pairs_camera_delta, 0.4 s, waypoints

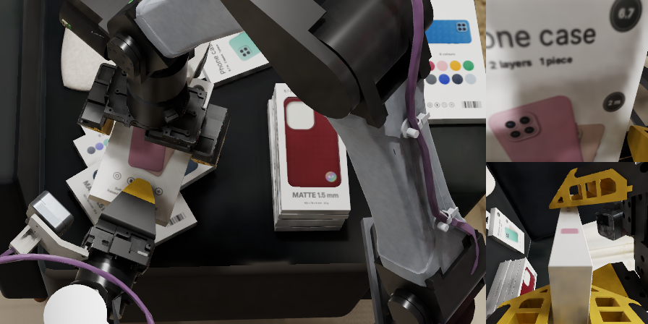R -112 32 1071, 28 -87 40, 28 -32 -90, 15. L -95 -26 1092, -9 39 91, 96 29 -3, 92. Camera 1229, 10 -38 -92

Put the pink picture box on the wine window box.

R: position x=+0 y=+0 z=+1 rotation rx=-3.6 ry=+10.8 rz=-4.9 grip=-15 | L: position x=+0 y=+0 z=-1 rotation rx=+0.4 ry=+0.0 rz=+0.0 grip=-8
